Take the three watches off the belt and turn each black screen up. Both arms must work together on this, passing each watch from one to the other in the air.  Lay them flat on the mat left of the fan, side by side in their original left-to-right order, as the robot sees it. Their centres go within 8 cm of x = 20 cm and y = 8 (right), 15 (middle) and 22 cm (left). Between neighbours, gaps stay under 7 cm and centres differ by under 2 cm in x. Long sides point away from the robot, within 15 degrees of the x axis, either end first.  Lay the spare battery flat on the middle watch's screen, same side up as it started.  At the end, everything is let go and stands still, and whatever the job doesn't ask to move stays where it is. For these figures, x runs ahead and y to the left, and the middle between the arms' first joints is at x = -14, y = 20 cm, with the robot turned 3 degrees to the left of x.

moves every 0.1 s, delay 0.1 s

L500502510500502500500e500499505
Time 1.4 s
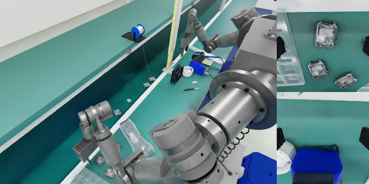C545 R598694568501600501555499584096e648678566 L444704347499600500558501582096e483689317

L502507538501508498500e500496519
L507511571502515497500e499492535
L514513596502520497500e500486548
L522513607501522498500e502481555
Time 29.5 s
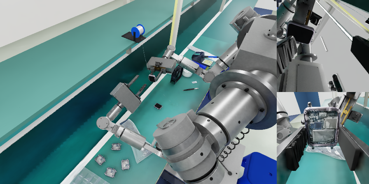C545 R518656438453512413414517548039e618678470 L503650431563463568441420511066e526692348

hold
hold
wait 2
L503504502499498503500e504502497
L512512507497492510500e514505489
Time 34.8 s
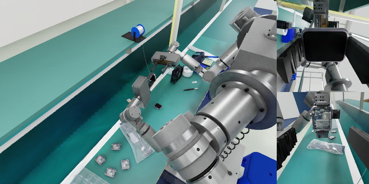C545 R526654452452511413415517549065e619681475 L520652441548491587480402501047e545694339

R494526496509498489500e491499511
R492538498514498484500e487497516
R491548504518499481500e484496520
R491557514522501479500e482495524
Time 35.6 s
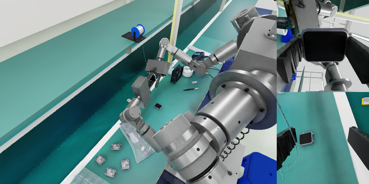C545 R521695465474575440433531568065e607678491 L520652441548491587480402501047e545694339

R503540571529514480500e483489528
R505529573527515483500e485489526
R506519570524515486500e488490523
R507510561520513490500e490491519
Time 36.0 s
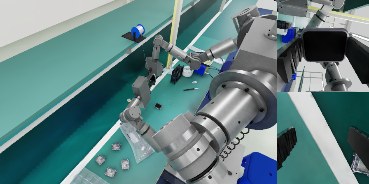C545 R523711495492598481458514590065e600673503 L520652441548491587480402501047e545694339

R506505546515510493500e493493514
R503502526509506496500e495495508
R501500510503502498500e498498503
hold
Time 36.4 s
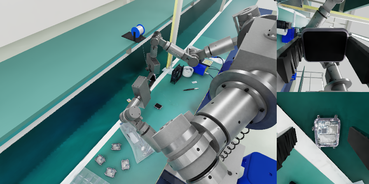C545 R525713511500600500471500596065e598671508 L520652441548491587480402501047e544694339

hold
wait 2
L505501503500502502490e498500502
L517504511500505507490e495498507
L534508520499510513490e491495513
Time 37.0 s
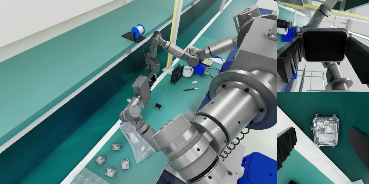C545 R525713512500600500471500596065e597670508 L522653443550492586483402501047e544694340

L549514526499515519490e487493519
L559520528500519525490e485490524
L566529526500523530490e482486528
L565538520500525534490e481484530
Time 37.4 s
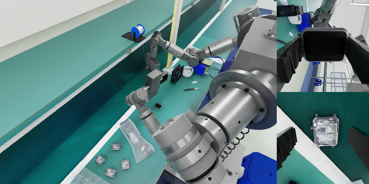C545 R525713512500600500471501596065e597670508 L545661453570513571516401502047e538690349

L558547514500527538490e481480532
L546555507500529540490e482477533
L528559500500529541490e483476532
L508561496498529542490e484474530
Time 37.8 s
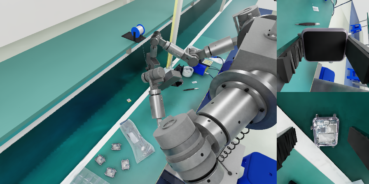C545 R525713512500600500471501596065e597670508 L567684457572557539567427484047e530681362

L488557494497528542490e485473529
L471548493496525539490e487473526
L459537494495522535490e490475522
L454526496494518532490e493477520
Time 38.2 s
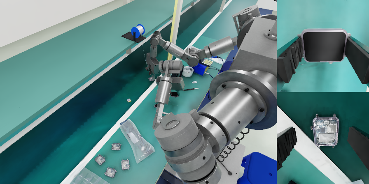C545 R525713512500600500471501596065e597670508 L560708454535593512585474453047e524671374

L457515497494514526490e495481516
L466507498496510518490e496486511
L480503499498505511490e497492506
L493501500499502504490e499497503
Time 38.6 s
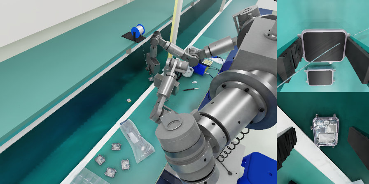C545 R525713512500600500471501596065e597670508 L544714453503600501579499439047e522663380

hold
hold
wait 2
L500505500e501501499
L500516501e501504497
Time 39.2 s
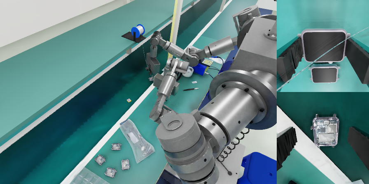C545 R525713512500600500471501596065e597670508 L542714453501600501578500438047e522663380

L500519501e501505496
L500509499e501502498
hold
hold
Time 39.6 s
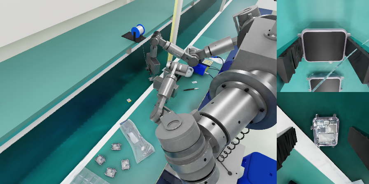C545 R525713512500600500471501596065e597670508 L543719454501600501578500438047e522664379

hold
hold
L500500500500500500518
L500500500500500500518
L500500500500500500511
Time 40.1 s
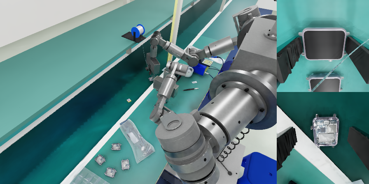C545 R525713512500600500471501596065e597670508 L543719454501600501578500438060e522664379

hold
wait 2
L500494500
L500488500
L500486501
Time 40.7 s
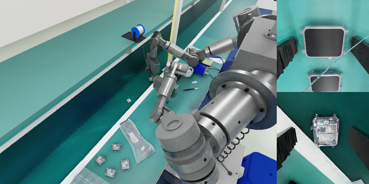C545 R525713512500600500471501596065e597670508 L542718453500600500578500438066e522663380

L500486501e486490506
L500486501e483488506
L497486501
L500488500
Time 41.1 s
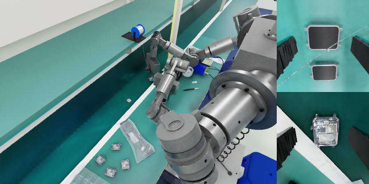C545 R525713512500600500471501596065e597670508 L543712453501600500578500438066e518660382

L500494500
Le494496502
Le494496502
hold
